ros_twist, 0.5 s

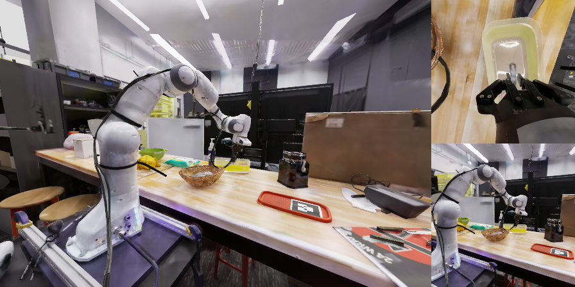R 587 -226 26, -5 23 -97, 98 20 0, 26. Camera -294 -534 306, 89 44 -13, 44 -90 1

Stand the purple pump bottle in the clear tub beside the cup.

twist: {linear: {x: -0.001, y: -0.001, z: 0.091}, angular: {x: 0.00, y: 0.00, z: 0.00}}
gripper: {position: 0.026}
